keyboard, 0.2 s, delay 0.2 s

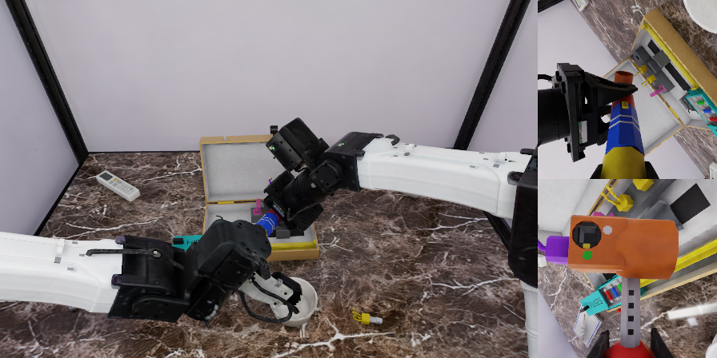R 7 520 503, -40 84 37, 67 55 -50, 30. L -29 463 399, 31 42 86, -57 80 -18, 29. Camera 663, -1 65 76, 100 1 0

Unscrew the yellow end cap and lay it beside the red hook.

R> d1 f4 s1 k2 e1 z16 L> d1 r2 l1 x11
